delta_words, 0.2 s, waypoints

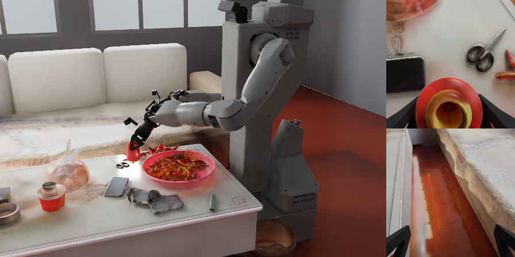R -262 702 2193, -91 42 -8, -9 0 100, 89. L -286 735 1771, -58 81 7, 14 2 99, 59. Camera 886, 0 34 94, 100 0 0

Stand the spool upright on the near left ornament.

R right 0 tipaway 0 close 1 L right 60 down 1 near 32 tipaway 1 cw 2 tipright 1 close 41
